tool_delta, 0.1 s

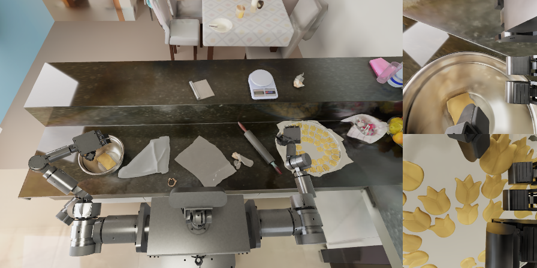R 584 1210 666, 22 98 -4, -69 13 -72, 30, tips -59 -71 133, -67 -111 133, -39 -120 126, -6 -90 63. L -557 1061 535, -35 93 13, 47 5 88, 33, tips -57 87 124, -60 124 119, -38 151 127, -11 105 32. Camera 1257, 1 86 51, 100 -2 0

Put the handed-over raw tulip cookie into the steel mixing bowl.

R482515474500490494499t500500500i500500500m500500500 L464527477492500504491t500505494i503492495m504491497r500500500
